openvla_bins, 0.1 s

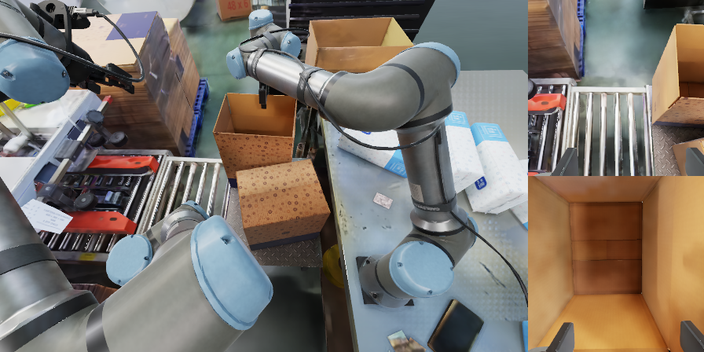R 5 -319 934, 3 53 85, 12 -84 53, 87. L -383 -222 567, 5 4 100, 100 2 -5, 87. Camera 1102, -4 -54 -84

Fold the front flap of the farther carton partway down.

129 129 142 128 128 128 255 128 128 128 128 128 128 254
